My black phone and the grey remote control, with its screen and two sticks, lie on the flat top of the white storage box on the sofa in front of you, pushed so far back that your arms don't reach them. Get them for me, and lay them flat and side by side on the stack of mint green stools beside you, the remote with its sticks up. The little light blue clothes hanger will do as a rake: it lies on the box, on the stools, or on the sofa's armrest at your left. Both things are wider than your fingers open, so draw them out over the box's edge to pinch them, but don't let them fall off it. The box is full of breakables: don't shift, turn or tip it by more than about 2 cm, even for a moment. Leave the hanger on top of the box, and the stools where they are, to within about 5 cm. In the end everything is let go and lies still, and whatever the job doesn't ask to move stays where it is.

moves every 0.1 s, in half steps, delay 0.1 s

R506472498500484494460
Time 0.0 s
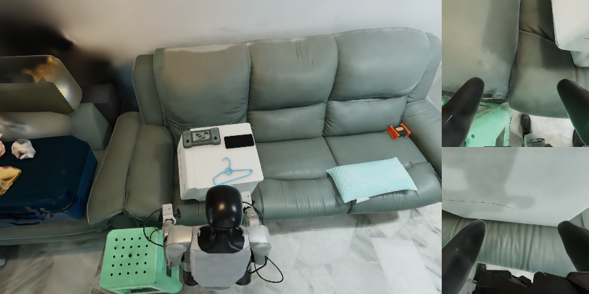C559 R516817358471559575596516525078e534770283 L423825343484569570598506517078e445762280

R510444496501470489460
R510422494502458487460
R509418492501456489479
R508418491501456489491
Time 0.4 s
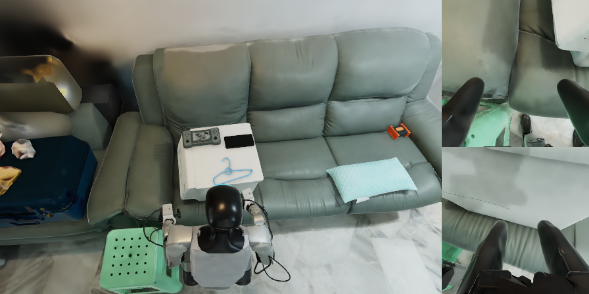C559 R518808358461561569590509542029e541769284 L423825343484569570598506517078e445762280

R512416492499458487500
R513418497502458487500
R513424497502460487500
R510436502502460487500
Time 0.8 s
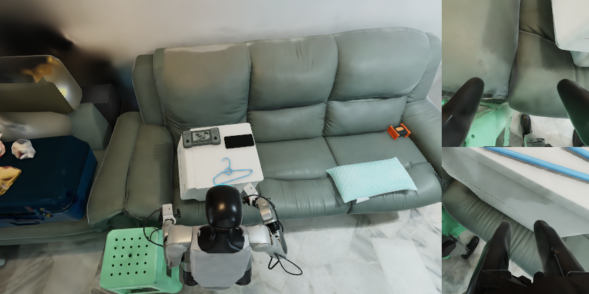C559 R519795356449564557575502566024e552764289 L423825343484569570598506517078e445762280

R507444508502460487500
R503460513501458486500
R502472517501460486500
R497482521501458486500
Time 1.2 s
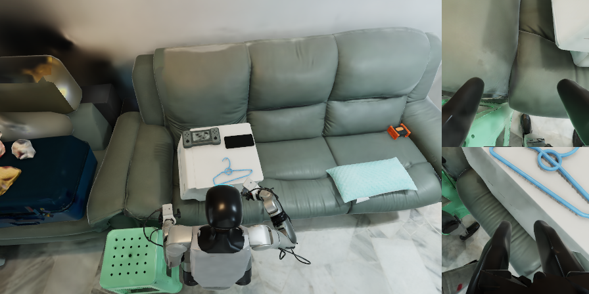C559 R519786358441568543555496583024e560757298 L423825343484569570598506517078e445762280

R498490525501460486500
R500494527502460485500
R501496528504460483500
R501496528504460483500
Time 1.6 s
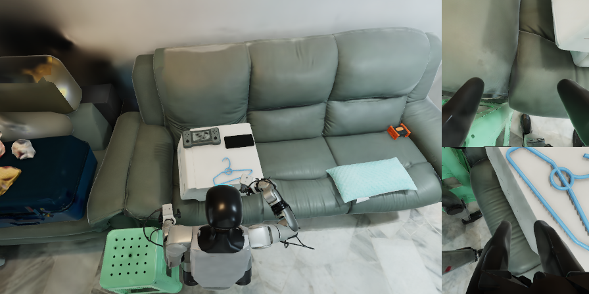C559 R517784361436572526530492595024e561752308 L423825343484569570598506517078e445762280

R502494530504460483500
R504494531504460483500
R502494530504460483500
R502492530502462485500
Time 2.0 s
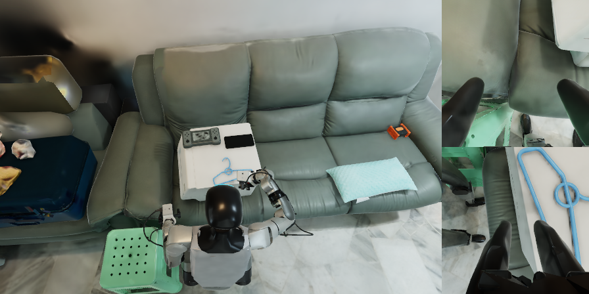C559 R515783365438578509502490599024e558748317 L423825343484569570598506517078e445762280

R504492526502468487500
R505492524504474489500
R504490523503478492500e482468534
R503488524503478492500e481464536
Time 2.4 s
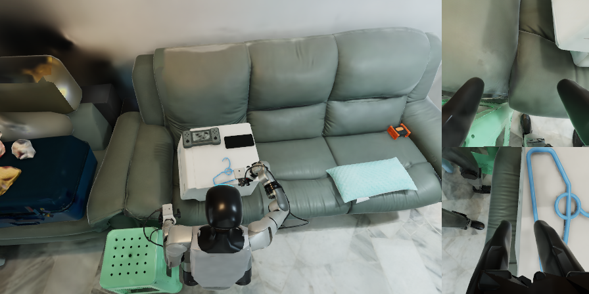C559 R514783368444583497480490597024e553745325 L423825343484569570598506517078e445762280

R501486523503478495500
R503490519502484496500
R503488516504492499500
R508486515
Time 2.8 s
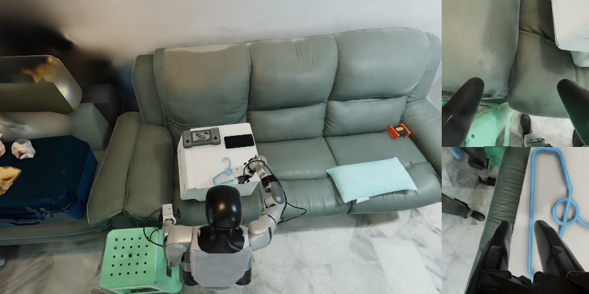C559 R513783370449585489466491594024e549741330 L423825343484569570598506517078e445762280

R503484513
R503482513504504502500
R503482513504504502500
R503484513
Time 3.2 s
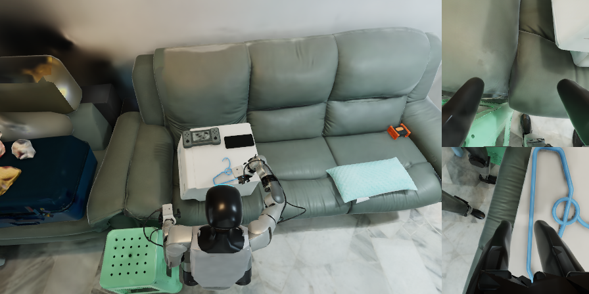C559 R514783370449585489465491593024e548741331 L423825343484569570598506517078e445762280

R502490509
R501494504
hold
hold
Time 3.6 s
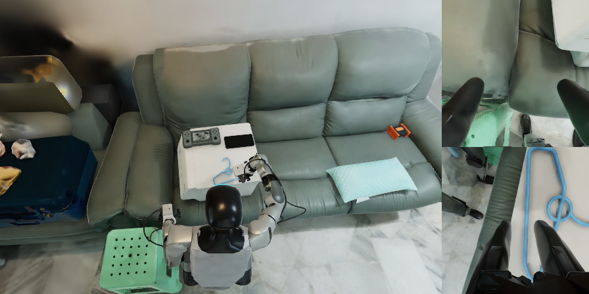C559 R514782371449585491467490594024e548740331 L423825343484569570598506517078e445762280

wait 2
R497504503
R494510505
R492516507
R495514504
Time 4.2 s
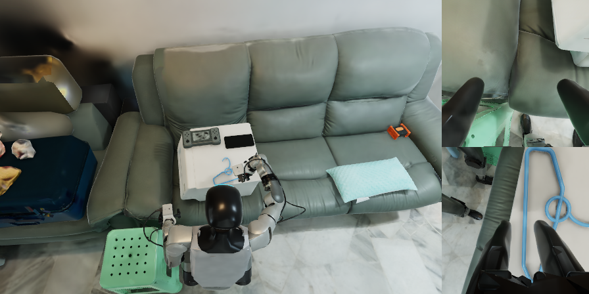C559 R513782372448585491467490594024e548740331 L423825343484569570598506517078e445762280

R497514503
R495516504
R493518504e491492508
R494514502e495490507
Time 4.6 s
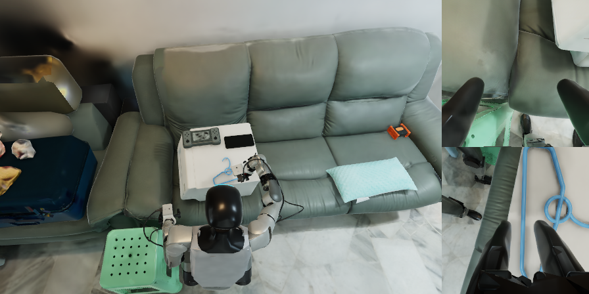C559 R513784373448585492467489594024e546740332 L423825343484569570598506517078e445762280

R493514501
R493518501
R493518504
R494512502
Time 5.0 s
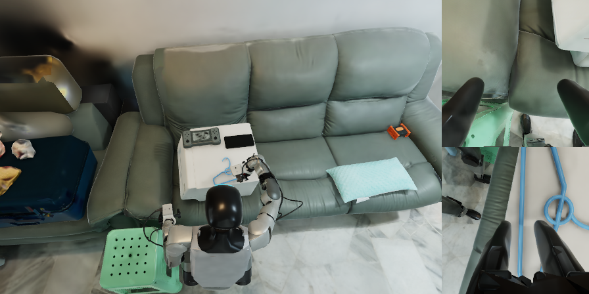C559 R512786374448585491467489594024e544739333 L423825343484569570598506517078e445762280

R497514503
R495516504500500500500
R493518504
R497514503
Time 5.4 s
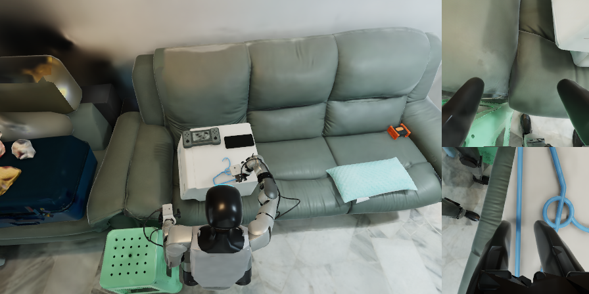C559 R510788375448585492468489594024e542740334 L423825343484569570598506517078e445762280

R500514500
R500514497
R500514497
R497514497
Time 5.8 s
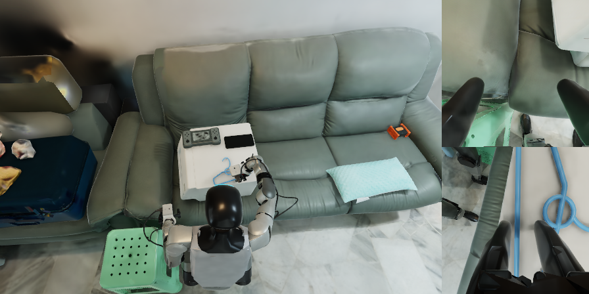C559 R510790375447585492468489594024e540740335 L423825343484569570598506517078e445762280

R499516496
R500516497
R500514497
R502514499
